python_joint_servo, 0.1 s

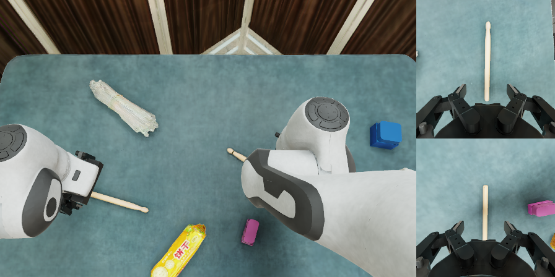R joints 3 4 -3 -151 1 155 78, 434 -244 91, 1 0 -100, -84 54 -1, 85. L joints 1 -3 0 -160 0 157 62, 381 256 90, 0 0 -100, -96 27 0, 85. Camera 219 -57 843, 37 0 -93, 0 -100 0
right.servo_j([0.053, 0.072, -0.045, -2.627, 0.019, 2.707, 1.354])
right.gripper.move(0.085)
left.servo_j([0.016, -0.053, -0.002, -2.788, -0.005, 2.739, 1.076])
left.gripper.move(0.085)

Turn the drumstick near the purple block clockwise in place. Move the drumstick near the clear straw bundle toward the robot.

right.servo_j([0.058, -0.010, -0.049, -2.625, -0.008, 2.616, 1.382])
left.servo_j([0.015, -0.153, -0.003, -2.788, -0.008, 2.632, 1.078])
